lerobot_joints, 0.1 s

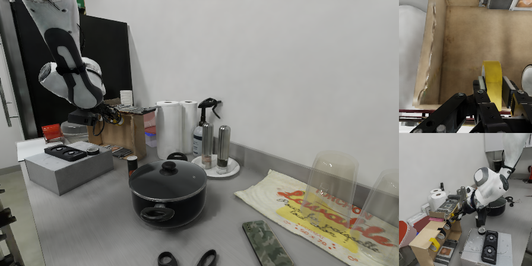R joints -20 45 45 -114 -149 153 124, 629 308 213, 73 29 -62, -36 93 0, 20. Camera 270 -605 441, 68 67 -30, 71 -70 3
{"j1.pos": -20.3, "j2.pos": 44.6, "j3.pos": 45.0, "j4.pos": -114.2, "j5.pos": -148.7, "j6.pos": 152.7, "j7.pos": 124.2, "grip.pos": 24}

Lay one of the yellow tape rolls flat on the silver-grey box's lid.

{"j1.pos": -21.4, "j2.pos": 41.0, "j3.pos": 45.5, "j4.pos": -118.9, "j5.pos": -147.5, "j6.pos": 152.8, "j7.pos": 124.8, "grip.pos": 0}
